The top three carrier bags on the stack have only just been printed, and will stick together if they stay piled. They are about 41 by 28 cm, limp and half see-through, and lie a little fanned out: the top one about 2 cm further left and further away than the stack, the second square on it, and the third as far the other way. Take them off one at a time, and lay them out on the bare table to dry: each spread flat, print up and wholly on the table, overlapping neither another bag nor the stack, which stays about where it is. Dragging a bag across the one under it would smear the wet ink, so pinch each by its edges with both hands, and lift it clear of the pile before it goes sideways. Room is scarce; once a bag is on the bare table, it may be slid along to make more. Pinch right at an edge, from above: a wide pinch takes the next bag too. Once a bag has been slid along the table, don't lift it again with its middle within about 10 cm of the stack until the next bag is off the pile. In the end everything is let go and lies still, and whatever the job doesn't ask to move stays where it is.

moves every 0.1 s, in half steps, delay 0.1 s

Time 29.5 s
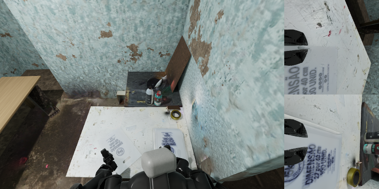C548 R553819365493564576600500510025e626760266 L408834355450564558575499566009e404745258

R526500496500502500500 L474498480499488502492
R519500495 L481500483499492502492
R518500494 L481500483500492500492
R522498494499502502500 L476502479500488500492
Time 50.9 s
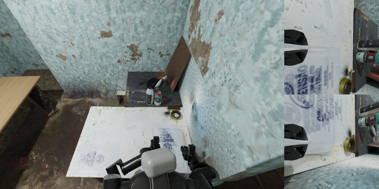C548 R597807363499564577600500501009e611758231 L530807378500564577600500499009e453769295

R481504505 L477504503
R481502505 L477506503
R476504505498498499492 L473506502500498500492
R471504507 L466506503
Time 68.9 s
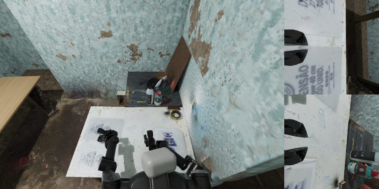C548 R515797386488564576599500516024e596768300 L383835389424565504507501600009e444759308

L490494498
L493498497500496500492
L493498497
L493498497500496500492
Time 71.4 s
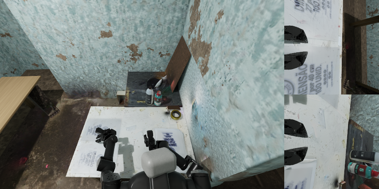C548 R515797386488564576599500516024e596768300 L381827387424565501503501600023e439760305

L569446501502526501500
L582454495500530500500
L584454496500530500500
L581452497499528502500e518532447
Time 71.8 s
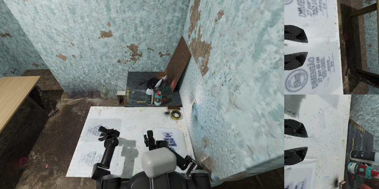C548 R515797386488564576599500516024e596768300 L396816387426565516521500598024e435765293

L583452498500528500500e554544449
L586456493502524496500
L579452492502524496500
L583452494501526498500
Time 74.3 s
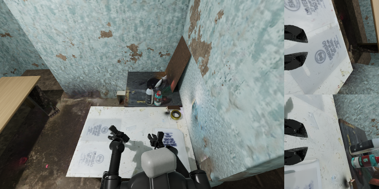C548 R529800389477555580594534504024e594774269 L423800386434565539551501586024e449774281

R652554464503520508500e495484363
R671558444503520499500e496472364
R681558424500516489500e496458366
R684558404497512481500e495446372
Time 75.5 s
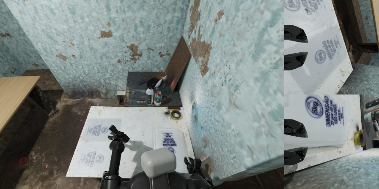C548 R609820338501563577600502498024e592747211 L423800386434565539551501586024e449774281

R515500480e499488491
R502498494
hold
hold
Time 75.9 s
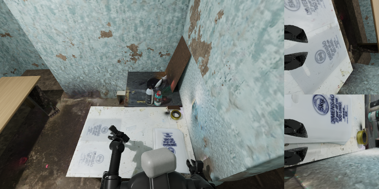C548 R611820336502565576600500498024e592744209 L423800386434565539551501586024e449774281

hold
L508502506500502500500e499500502
L532504516501508498500e502500505
L567506531502516496500e505498513
L601508544505522493500e510498522
L632510551505528493500e514496528
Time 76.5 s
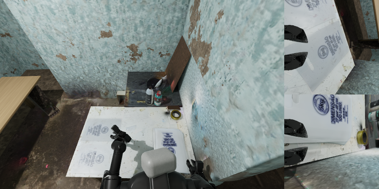C548 R611820336502565576600500498024e592744209 L433801391439565545558498582024e450773283

L658512551503534493500e517494531
L680512547503540493500e519492536
L691512537503542493500e519492536
L699516523502544494500e521490537
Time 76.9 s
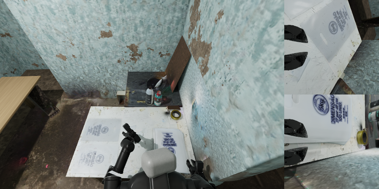C548 R611820336502565576600500498024e592744209 L467804400456567560576492564024e454772289

L700518508503544499500e521488537
L697524492502544501500e521488537
L686528476501544503500e520488535
L667532464502544505500e517486531
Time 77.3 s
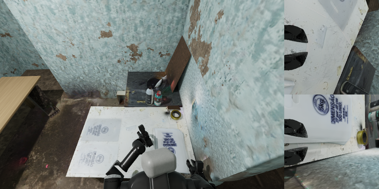C548 R611820336502565576600500498024e592744209 L506808399477567571592490539024e458770296

L649536454501542507500e514486530
L626542449501536509500e514486528
L603542450502534510500e513486527
L583542452502530510500e508488523
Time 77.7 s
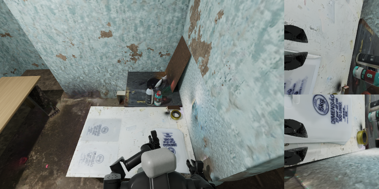C548 R611820336502565576600500498024e592744209 L533816390493565576599494514024e461768301

L561540458501524509500e507490518
L545534465501520509500e505492515
L528526475501516507500e502492512
L515516485500510504500e499496508
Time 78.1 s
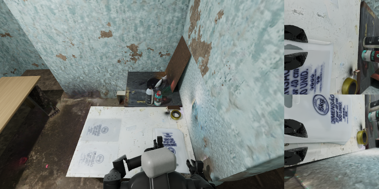C548 R611820336502565576600500498024e592744209 L543822382501565576600499500024e462766304

L504506495e500498504
hold
hold
hold
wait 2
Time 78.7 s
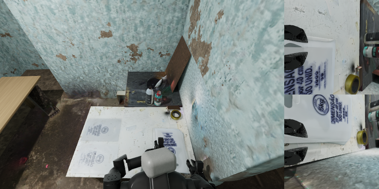C548 R611820336502565576600500498024e592745209 L543823382502565576600500498024e463766305

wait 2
R500506506 L500504504
R498512510 L501506509
R498512510e541496506 L501506509
R499512508e553490507 L503502508
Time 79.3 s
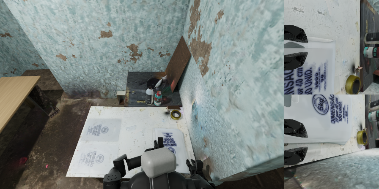C548 R611821338502564577600500497024e594745210 L543824383501565576600500498024e463765305

R498516506 L503502508
R497516503 L503502508
R498510506500498500500e540492508 L503502508
R500510506e553486509 L503500508
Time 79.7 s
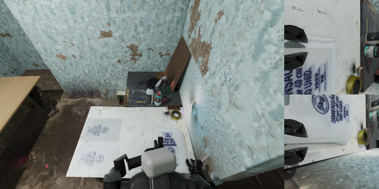C548 R611822339502564577600500498024e600744211 L543826384501565576600501498024e463765305

R497514501 L502500505503498499500
R497514501 L502500505
R498510504e527494509 L505502504
R500508504e533492509 L504504502
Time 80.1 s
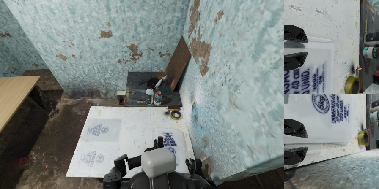C548 R611824340502564577600500498024e606743213 L543826386501564577600501499024e464765305

R497510501 L504502502
R499512497 L504504502
R500510500 L504504502
R500510500e518496508 L503506499
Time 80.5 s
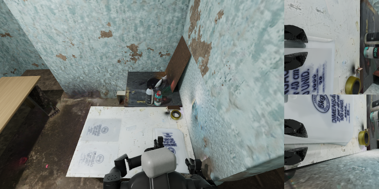C548 R611826340501564577600500499024e610742214 L543827386501564577600500499024e465765305

R499510502e520496509 L503508499
R499514497 L503508497
R499512497 L503506497
R500506500 L503504497e501496507
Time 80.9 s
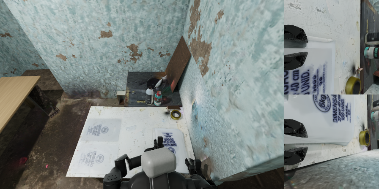C548 R611828340501564577600500499024e611742215 L543828387501564577600500499024e465765306

L504504495e501496507
L503502497
hold
hold
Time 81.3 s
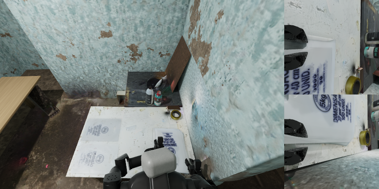C548 R611828340501564577600500499024e611742215 L543828386501564577600500498024e465765306

R500502500499500502476 L501502498500500500476
R500500500499500502476 L501502498500500500476
R500500500500500500484 L498502499500500500484
R504500500501500498492 L496502500500500500492
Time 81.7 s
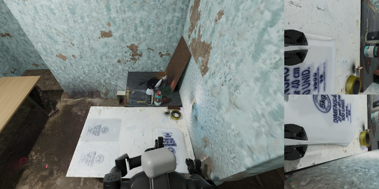C548 R610828340500564577600501499009e612743215 L544828386502564577600500498009e465765306

R503500499500500500492 L496502500500500500492
R503502499500500500492 L496500500500500500492
L498500499
hold
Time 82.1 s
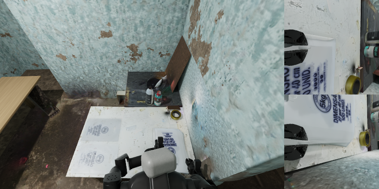C548 R610828340500564577600501499009e612743215 L544828386502564577600499498009e465765306

hold
hold
R503482499 L497482501
R503464499 L497462501
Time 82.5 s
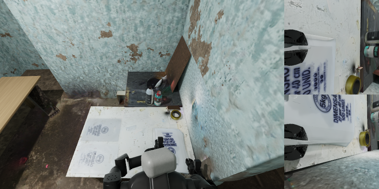C548 R610827340500565576600501500009e612741214 L544827385502564577600500498009e464764307

R504438502 L500436504
R503422503 L503420508
R502416505 L503414508
R503418503 L503416508
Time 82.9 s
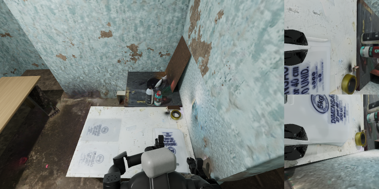C548 R610814340500565576600501499009e613737212 L543815385501565576600500498009e462762309

R503452503 L504446506
R503482503e509488499 L504476506
Re508494501 L501494503
L501496503
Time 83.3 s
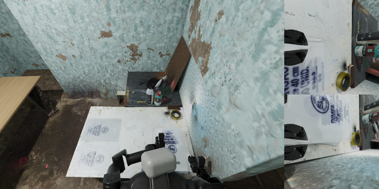C548 R611808340500564577600500500009e614734211 L544808386502564577600500498009e461761311

L501496503
L501496503
L501496503
L501496503
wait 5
R488500504 L488500504
R477502508 L477500508
R471500512 L469500513
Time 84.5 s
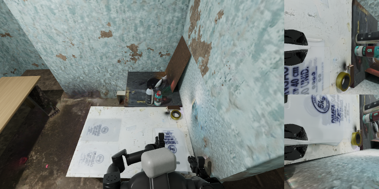C548 R609808341501564576600500499009e614734211 L542808386502564577600499498009e459761311

R470498514 L469500513
R478498510 L476500510
R478498510 L476502511
R476500511 L473500513
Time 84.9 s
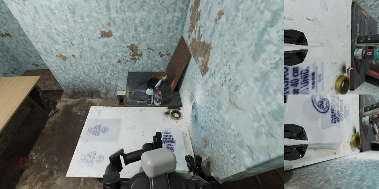C548 R605809342501564576600501499009e614737213 L538808388502564577600499498009e455760311

R470498514 L466500514
R472498514 L467500512
R480498511 L476500510
R480498511 L476502511
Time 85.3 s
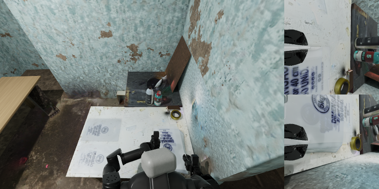C548 R599809344500564577600501499009e614740215 L532808390502564577600499498009e451759311

R478500512 L471502512
R470498514 L466502514
R472498514e506516516 L467502512
R480498511e510510513 L475502509
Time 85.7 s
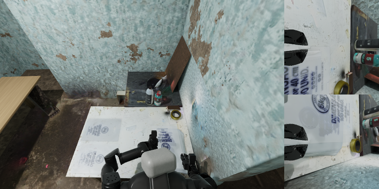C548 R594810346500564576600501499009e614743217 L528808392502564577600499498009e447758311

R480500511 L474502511
R476502511 L471502512
R472502514 L467504512
R473502513 L467504512
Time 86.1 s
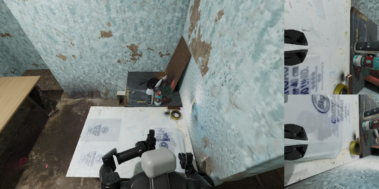C548 R590810348500564577600501499009e614746219 L523809394502564577600499498009e444757311

R481500509 L476502510
R481500509 L476502510
R478502512 L474502511
R472502514 L467504512
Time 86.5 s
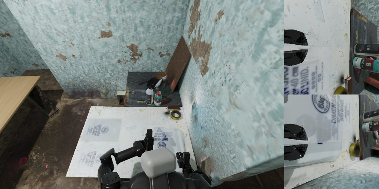C548 R585811350500564576600501499009e613749222 L518810395502564577600499498009e440756310

R472502514 L467504512
R481500509 L475502509
R481500509 L476502510
R478500510 L474502511e489500491
